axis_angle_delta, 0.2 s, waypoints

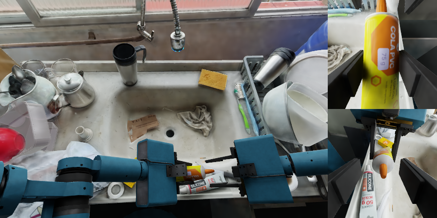R 391 -190 139, 0 85 -53, 99 9 13, 51. L 395 -129 99, 1 -77 -64, -100 -1 0, 40. Camera 342 -40 615, 44 -5 -89, -4 -100 4

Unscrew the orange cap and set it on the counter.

right position: 0.0 -0.1 0.1; rotation: 0.00 0.84 -0.54 8.7; gripper: 4.9
left position: 0.0 -0.1 0.4; rotation: 0.66 0.75 0.12 0.7; gripper: 2.9
